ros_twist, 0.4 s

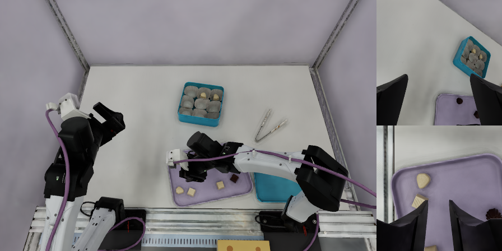R 143 53 84, -5 67 -74, 100 6 -1, 29. L 231 290 311, 92 10 -37, 27 -85 46, 86. Camera -160 18 965, 50 3 -86, 2 -100 -3

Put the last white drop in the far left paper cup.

right_twist: {linear: {x: -0.028, y: 0.018, z: -0.019}, angular: {x: 0.01, y: 0.00, z: 0.09}}
right_gripper: {position: 0.029}
left_twist: {linear: {x: 0.000, y: 0.000, z: 0.000}, angular: {x: 0.00, y: 0.00, z: 0.00}}
left_gripper: {position: 0.086}
